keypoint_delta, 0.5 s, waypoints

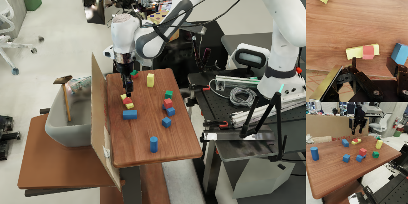R -119 834 1068, 0 100 1, 27 1 -96, 66. Camera 913, 0 64 76, 100 0 0

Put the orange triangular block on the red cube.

R493548500499499505502499497
